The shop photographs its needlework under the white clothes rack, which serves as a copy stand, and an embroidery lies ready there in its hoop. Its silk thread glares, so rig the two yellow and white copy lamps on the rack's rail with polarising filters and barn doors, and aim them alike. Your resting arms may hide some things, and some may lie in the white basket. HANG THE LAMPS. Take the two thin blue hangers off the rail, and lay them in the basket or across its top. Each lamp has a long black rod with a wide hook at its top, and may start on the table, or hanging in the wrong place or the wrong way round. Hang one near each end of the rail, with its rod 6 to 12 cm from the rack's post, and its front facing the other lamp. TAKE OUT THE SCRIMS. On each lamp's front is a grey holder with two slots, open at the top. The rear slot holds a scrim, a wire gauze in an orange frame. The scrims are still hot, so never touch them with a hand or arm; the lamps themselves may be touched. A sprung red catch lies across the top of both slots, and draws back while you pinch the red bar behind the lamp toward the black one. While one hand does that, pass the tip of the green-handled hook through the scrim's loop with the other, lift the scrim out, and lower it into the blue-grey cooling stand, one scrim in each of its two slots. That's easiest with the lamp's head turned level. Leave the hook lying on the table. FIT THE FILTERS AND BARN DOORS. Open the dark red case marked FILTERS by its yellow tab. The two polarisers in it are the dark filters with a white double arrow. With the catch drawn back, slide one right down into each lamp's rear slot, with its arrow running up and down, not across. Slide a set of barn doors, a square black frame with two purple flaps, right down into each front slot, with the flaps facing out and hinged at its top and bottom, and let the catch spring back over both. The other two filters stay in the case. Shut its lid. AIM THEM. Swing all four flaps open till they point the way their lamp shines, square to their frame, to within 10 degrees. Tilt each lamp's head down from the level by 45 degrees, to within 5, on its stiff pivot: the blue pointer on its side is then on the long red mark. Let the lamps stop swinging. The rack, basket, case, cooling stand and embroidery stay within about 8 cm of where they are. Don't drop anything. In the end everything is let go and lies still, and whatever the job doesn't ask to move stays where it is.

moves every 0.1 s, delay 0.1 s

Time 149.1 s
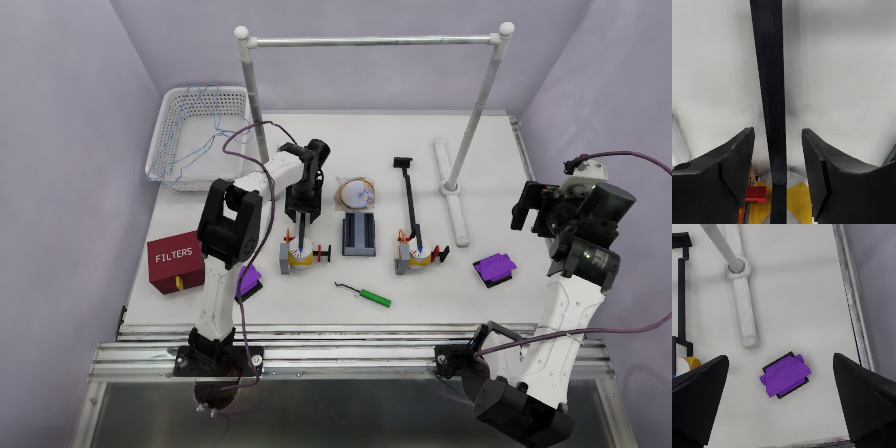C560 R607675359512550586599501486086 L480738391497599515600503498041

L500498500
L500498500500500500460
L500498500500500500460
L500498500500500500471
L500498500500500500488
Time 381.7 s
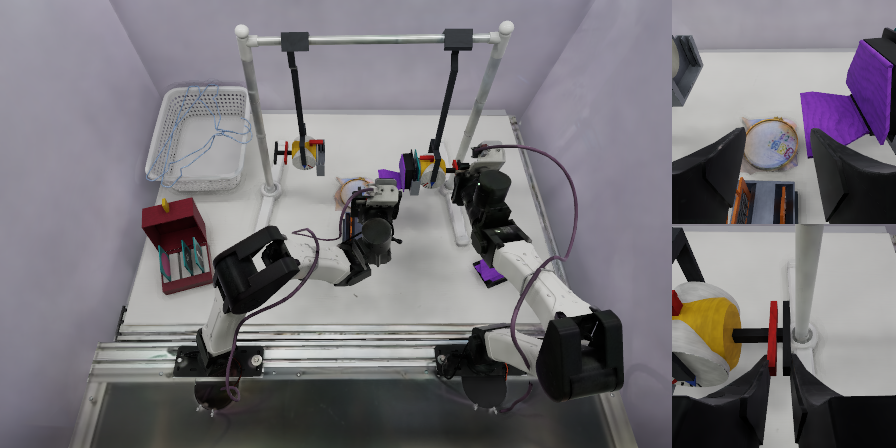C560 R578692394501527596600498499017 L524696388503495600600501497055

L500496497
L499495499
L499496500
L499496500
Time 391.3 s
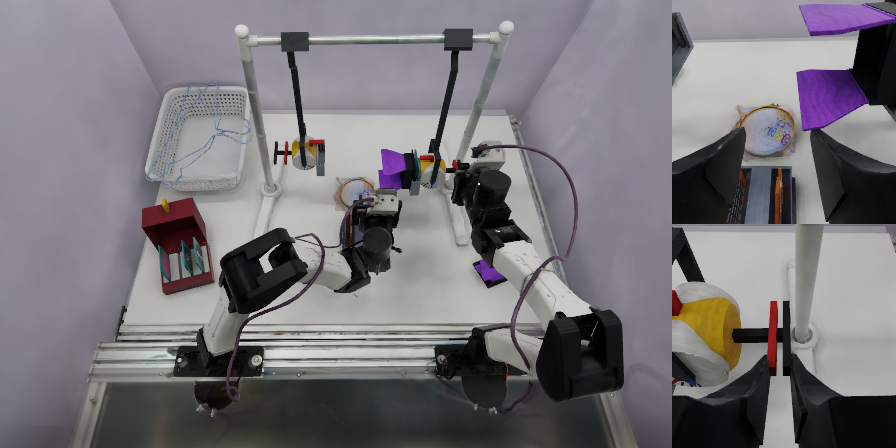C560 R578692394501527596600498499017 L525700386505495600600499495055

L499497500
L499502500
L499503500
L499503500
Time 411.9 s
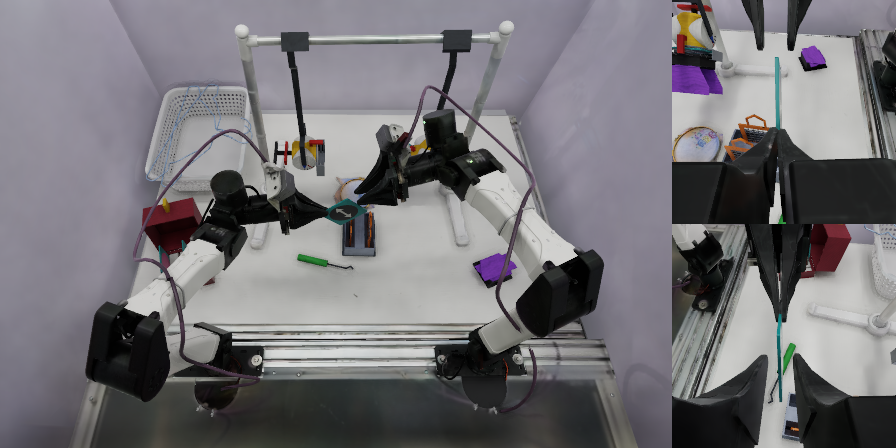C560 R512668362403522486486501599023 L499676359599502512512502401003

R491502500
R491502500
R491501500
R492501500
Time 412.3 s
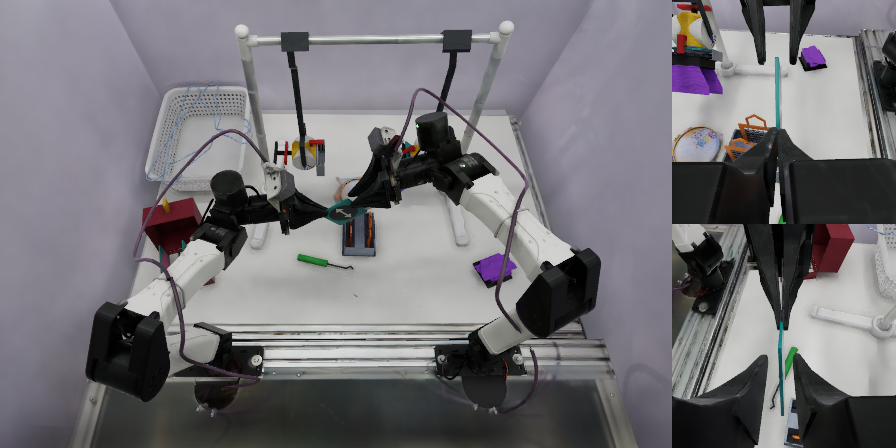C560 R509668361403522486486501599023 L499676359599502512512501401003

R495501501
R498501502
R499502502
R500502501
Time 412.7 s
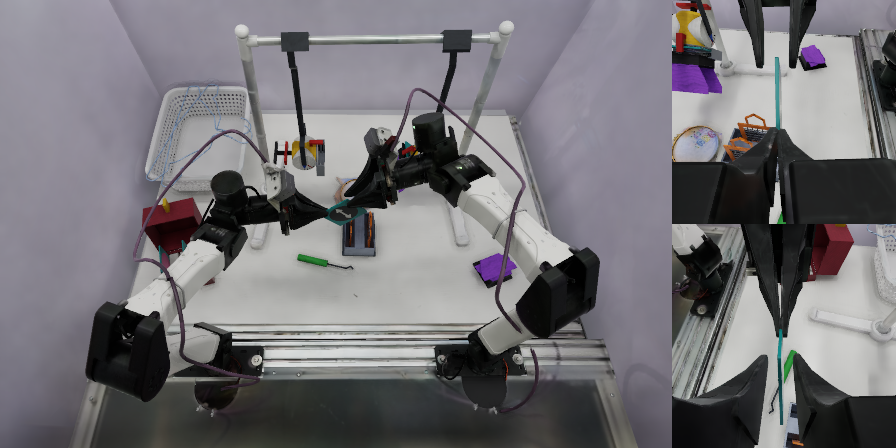C560 R508668361403522486486500599023 L499677359599503512512501401003

R500502501
hold
R500501500500500500478
R500501500500500500478
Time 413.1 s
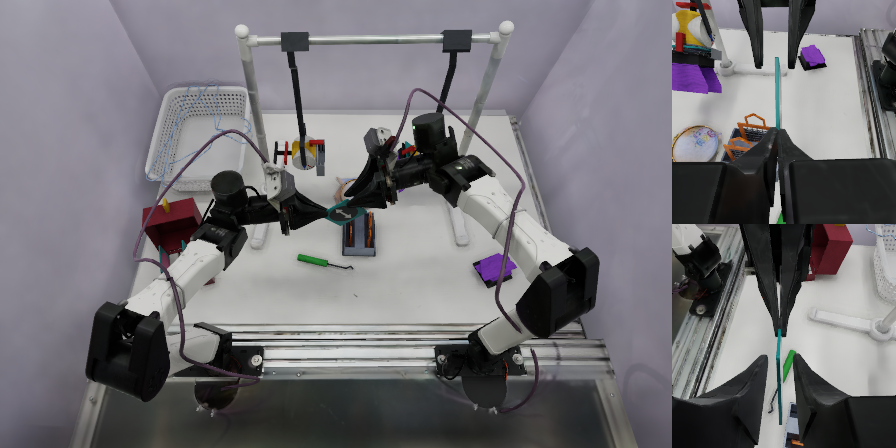C560 R508668362403522487486500599014 L499677359599503512512501401003

R500501500500500500487
hold
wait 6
L500499500500500500518
L500499500500500500518
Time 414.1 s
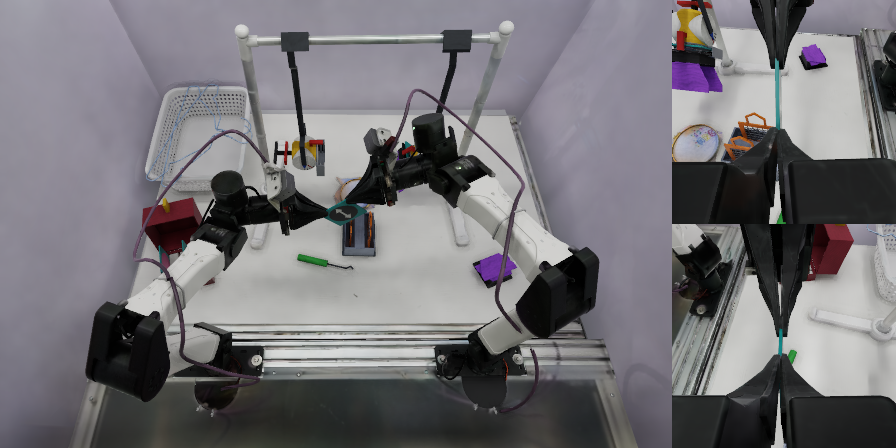C560 R508669361403522486486500599002 L499677359599503512512501401003

L500499500500500500516
hold
hold
hold
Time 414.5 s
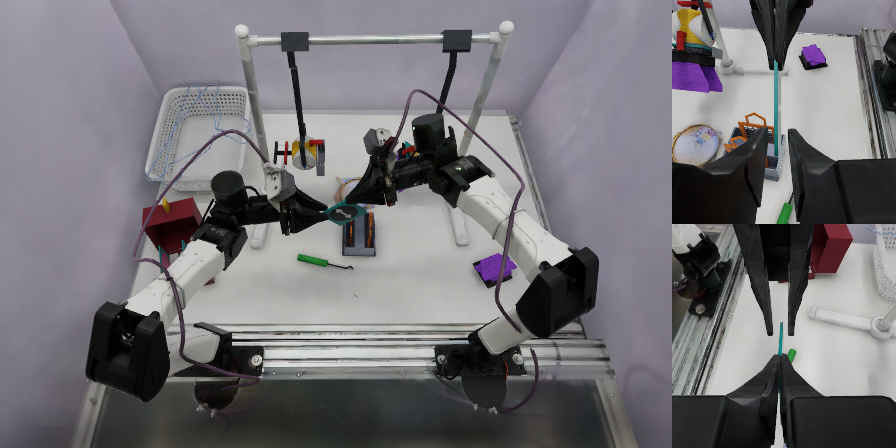C560 R508669362403522487487501599002 L499677359599503512512501401019

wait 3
L487502499
L474504497500498501500
L462505495500496501500
L454508496500494501500
L464511503499489501522
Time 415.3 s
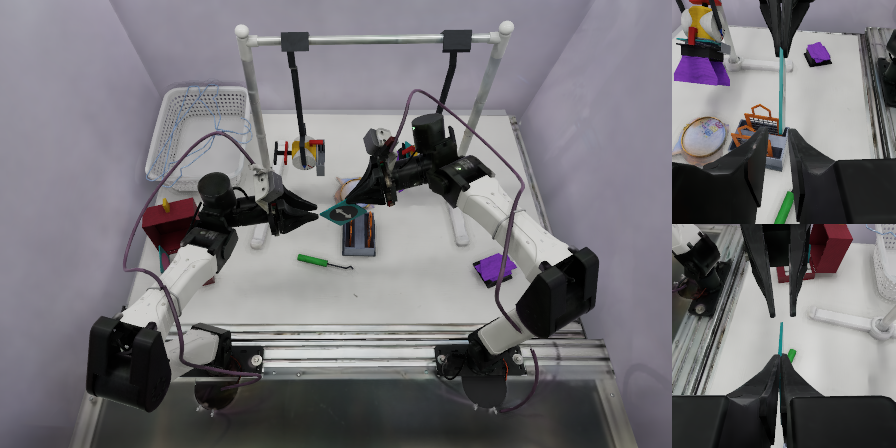C560 R508669362403522487487501599002 L490676359598502518518503402019

L474515512497483500522
R501493502502506502499 L486519517496479500516
R502488505504512504499 L489520523496474500500
R503486510506520506499 L487517527497471500500
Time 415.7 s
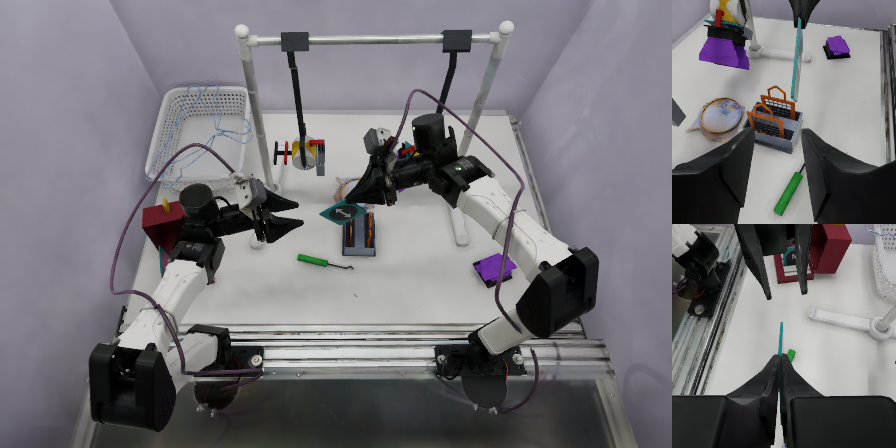C560 R508670362403522489489501599002 L484680361595504532532502405041

R502481513507525508499 L485514530498469499500
R501477518509528509499 L483513532499468499500
R500477523508530509499 L480512534499467498500
R501479527507531509499 L480514535499466499500
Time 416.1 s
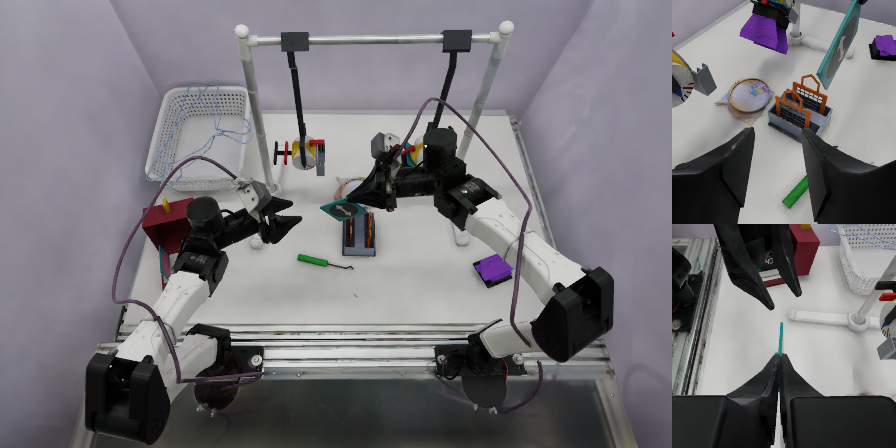C560 R508668364402517511510495599002 L481685367584506554554501416041

R503480528507532510499 L478515535499465499500
R505481528507532510499 L478513534500465499500
R507479528507533511499 L476511534501465498500
R508477528508533511499 L474510534501464498500
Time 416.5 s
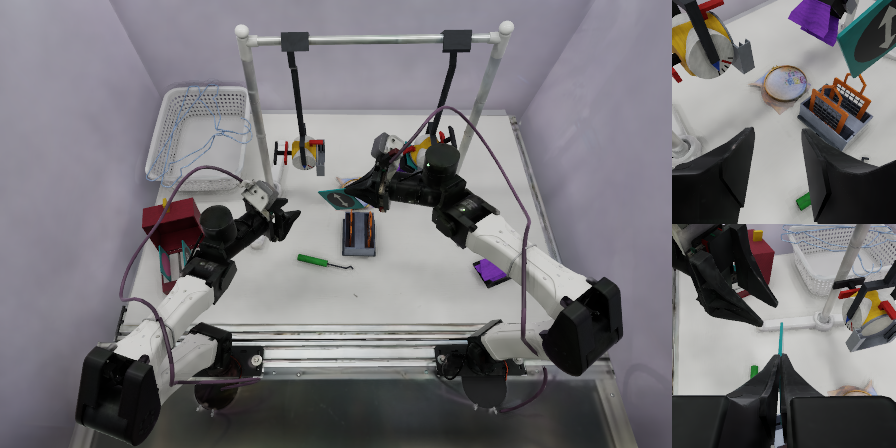C560 R507667368407512534534492594002 L478690374566509574575501433041

R510476528508534511499 L473510534502464498500
R510480529507534511499 L474504533503464497500
R510484531506534510499 L474497533505464496500
R512484531507535510499 L474496532505464495500
